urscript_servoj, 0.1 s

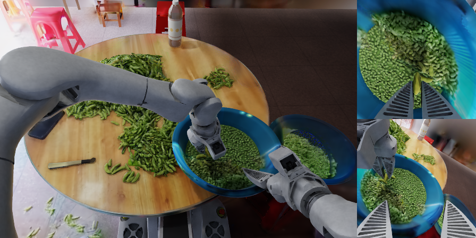R joints -139 -62 65 -168 114 -64 -56, 363 -259 231, 76 2 -65, 34 -86 37, 119. L joints -21 12 116 -102 -12 18 -53, 479 -113 112, 20 -16 -97, -37 90 -23, 17. Camera 37 20 825, 63 -4 -77, -3 -100 3
servoj([-2.4249, -1.0824, 1.1377, -2.9311, 1.9966, -1.1087, -0.9800]) # right
rq_move(3) # right
servoj([-0.3666, 0.2145, 2.0247, -1.7721, -0.2044, 0.3207, -0.9270]) # left
rq_move(219) # left

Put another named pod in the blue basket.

servoj([-0.3328, 0.1777, 2.0267, -1.7195, -0.1905, 0.3113, -0.9233]) # left
rq_move(221) # left
